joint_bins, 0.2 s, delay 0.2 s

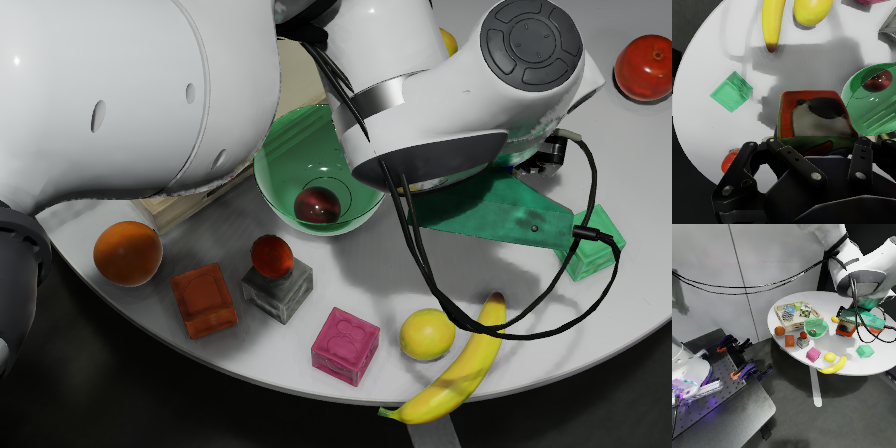R joints -25 42 -1 -91 24 143 -60, 686 -294 155, 28 12 -95, -30 95 3, 72. Camera 172 -415 1003, 40 22 -89, 48 -88 0

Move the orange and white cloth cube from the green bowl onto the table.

116 139 142 127 140 147 108 99
